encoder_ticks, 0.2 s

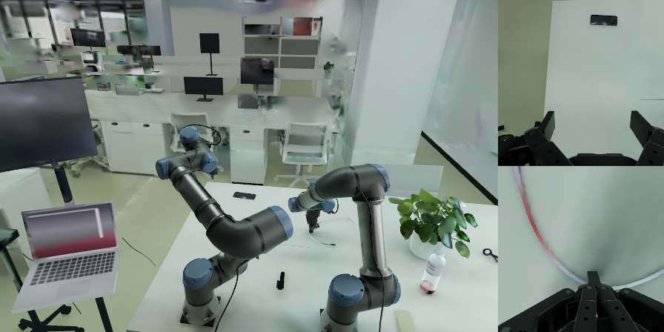R joints -69 -116 -108 -46 90 88, 579 -196 17, 1 0 -100, -92 -39 0, 0. L joints -44 -54 -110 -84 70 41, 380 349 430, 50 1 -87, -1 -100 -2, 88. Camera -836 -41 1103, 89 13 -44, 14 -99 0
1264,727,822,1527,3070,3044,0,1544,1432,797,1097,2842,2520,88

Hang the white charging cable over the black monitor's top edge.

1283,730,820,1527,3070,3067,0,1544,1432,797,1097,2842,2520,88
